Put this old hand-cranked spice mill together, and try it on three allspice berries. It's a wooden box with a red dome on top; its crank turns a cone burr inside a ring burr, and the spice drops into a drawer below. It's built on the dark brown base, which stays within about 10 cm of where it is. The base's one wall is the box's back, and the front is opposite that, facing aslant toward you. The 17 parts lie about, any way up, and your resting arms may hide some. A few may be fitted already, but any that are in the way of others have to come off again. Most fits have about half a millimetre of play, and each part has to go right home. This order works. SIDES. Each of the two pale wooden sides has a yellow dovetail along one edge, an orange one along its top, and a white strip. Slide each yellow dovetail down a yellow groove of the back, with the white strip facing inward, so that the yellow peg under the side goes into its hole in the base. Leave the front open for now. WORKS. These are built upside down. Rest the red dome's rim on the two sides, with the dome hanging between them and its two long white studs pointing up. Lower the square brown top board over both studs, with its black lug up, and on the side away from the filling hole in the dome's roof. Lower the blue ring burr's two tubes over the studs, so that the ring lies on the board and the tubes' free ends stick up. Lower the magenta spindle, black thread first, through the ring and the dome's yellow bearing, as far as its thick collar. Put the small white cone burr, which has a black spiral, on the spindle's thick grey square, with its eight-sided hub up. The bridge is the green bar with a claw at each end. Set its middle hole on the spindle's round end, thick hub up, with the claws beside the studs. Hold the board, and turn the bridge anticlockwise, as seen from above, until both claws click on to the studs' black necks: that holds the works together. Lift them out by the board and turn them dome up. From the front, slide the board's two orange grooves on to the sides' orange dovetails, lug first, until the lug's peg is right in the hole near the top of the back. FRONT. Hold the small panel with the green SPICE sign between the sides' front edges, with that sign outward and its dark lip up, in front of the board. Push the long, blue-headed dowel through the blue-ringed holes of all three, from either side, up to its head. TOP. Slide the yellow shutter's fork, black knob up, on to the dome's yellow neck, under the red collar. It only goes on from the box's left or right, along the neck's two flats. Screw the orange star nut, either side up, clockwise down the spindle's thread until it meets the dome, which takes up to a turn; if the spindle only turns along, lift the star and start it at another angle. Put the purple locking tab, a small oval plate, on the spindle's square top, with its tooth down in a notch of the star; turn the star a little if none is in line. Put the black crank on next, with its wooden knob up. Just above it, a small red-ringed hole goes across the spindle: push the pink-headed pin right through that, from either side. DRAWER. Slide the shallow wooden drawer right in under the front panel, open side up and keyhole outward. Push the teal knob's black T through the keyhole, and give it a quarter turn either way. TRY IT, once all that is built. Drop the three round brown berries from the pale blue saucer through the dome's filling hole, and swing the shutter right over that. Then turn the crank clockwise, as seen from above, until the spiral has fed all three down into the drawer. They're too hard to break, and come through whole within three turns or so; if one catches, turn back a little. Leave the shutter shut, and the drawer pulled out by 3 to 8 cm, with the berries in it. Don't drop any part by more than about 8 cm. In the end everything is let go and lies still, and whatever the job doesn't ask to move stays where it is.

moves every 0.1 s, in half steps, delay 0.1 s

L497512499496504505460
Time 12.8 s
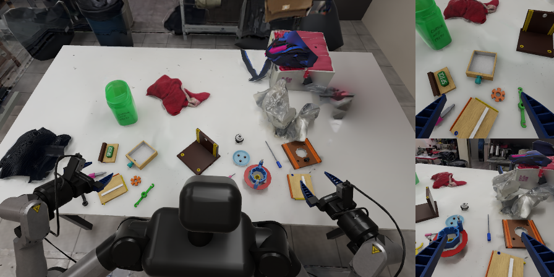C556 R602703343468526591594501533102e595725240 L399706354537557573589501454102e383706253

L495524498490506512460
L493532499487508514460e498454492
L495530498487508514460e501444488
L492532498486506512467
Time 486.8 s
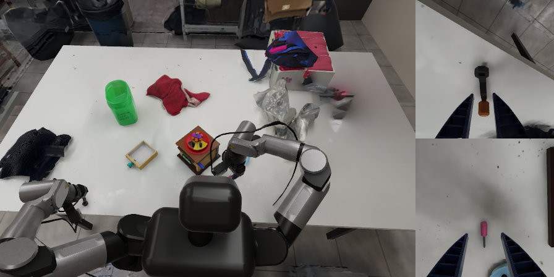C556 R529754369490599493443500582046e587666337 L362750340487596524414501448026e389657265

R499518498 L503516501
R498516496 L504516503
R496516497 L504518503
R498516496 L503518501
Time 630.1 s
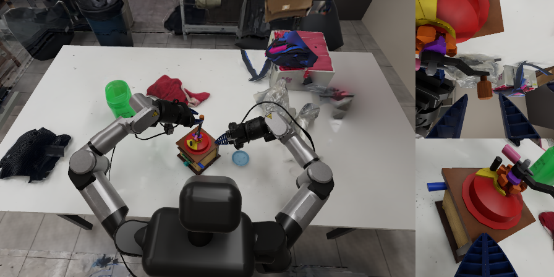C556 R512729399418557502474458587000e596690336 L496702416566565538450499587043e405674343

R503508496 L503508505
R503508496 L505510504
R504508498 L503508505
R504508498 L501508506
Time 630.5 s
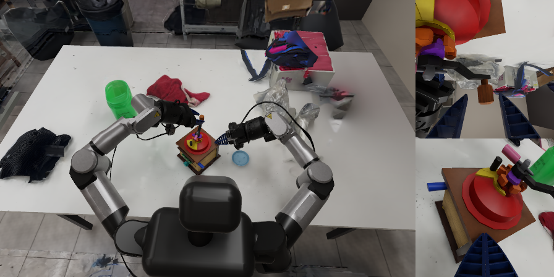C556 R512729399418557502474458587000e596690336 L497704416566565538451499587043e406674344

R503508496 L503508505
R503508496 L503508505
R504508498 L499506503
R504508498 L499502503
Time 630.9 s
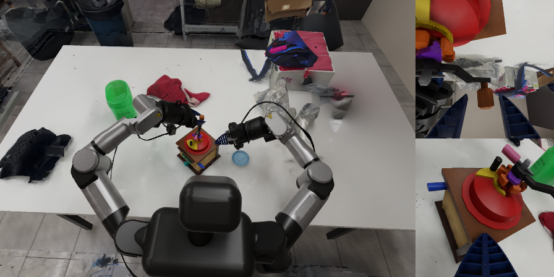C556 R512729399418556502474458587000e596690336 L498705417566565538451499587043e406675344

R503508496 L497502504500498500460
R503508496 L496500502500498500460
R504508498 L498500501500500500471
R504508498 L498500501500500500480
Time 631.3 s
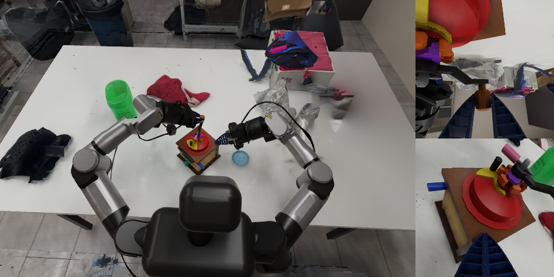C556 R512729399418556502474458587000e596690336 L498705417566565538450499587021e406675344

R503508496 L498500501500500500480
R503508496 L500500500500500500480
R504508498
R504508498
R503508496
R503508496
R504508498
R504508498
R503508496
R503508496
R504508498 L505498497
R504508498 L512496493
R503508496 L518494491
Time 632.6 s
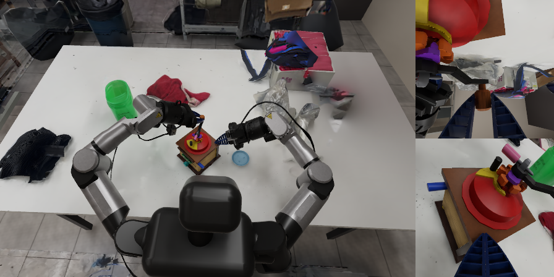C556 R512729399418556502474458587000e596690336 L498705417566565538450500586021e407675344

R503508496 L521492489
R504508498 L519492490
R504508498 L521494489
R503508496 L520496487
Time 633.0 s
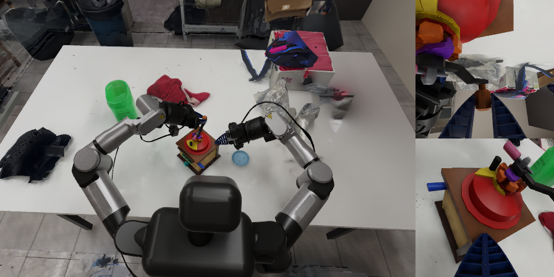C556 R512729399418556502474458587000e596690336 L501705415566565538450500586021e408674345

R503508496 L519496485
R504508498 L519496485
R504508498 L517496489
R503508496 L514496488
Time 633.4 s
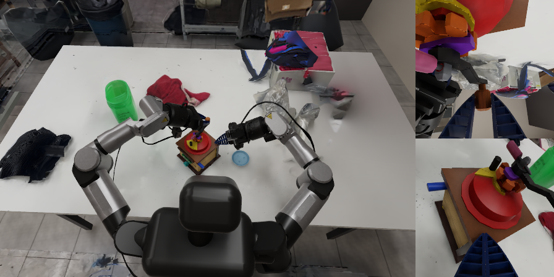C556 R512729399418556502474458587000e596690336 L504704413566565538450500586021e408673345

R503508496 L513498486
R504508498 L516498483
R504508498 L514498484
R503508496 L510496488
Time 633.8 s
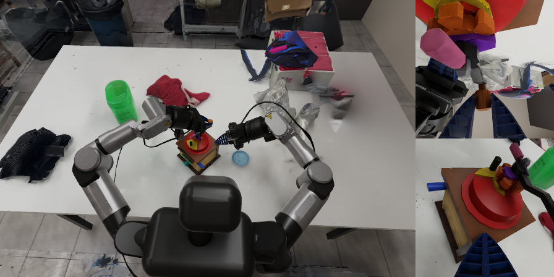C556 R512729399418556502474458587000e596690336 L507704410566565538450500587021e409672345

R503508496 L508496489
R504508498 L509496486
R504508498 L509498482
R503508496 L509498482e495504498
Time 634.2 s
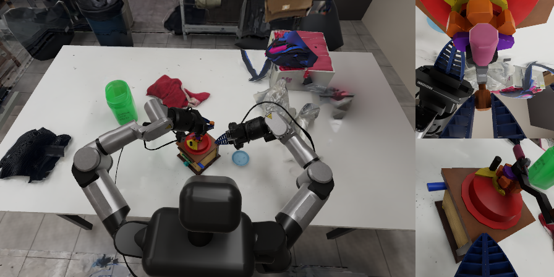C556 R512729399418556502474458587000e596690336 L509704407566565538450500587021e409671344

R503508496 L507498487e496506500
R504508498 L508498485
R504508498 L508498480
R503508496 L505498479
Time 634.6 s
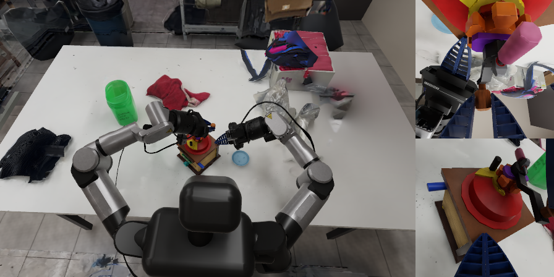C556 R512729399418556502474458587000e596690336 L510704404566565538450500587021e408671344

R503508496 L505498479
R504508498 L503498485
R504508498 L501498484
R503508496 L500498482
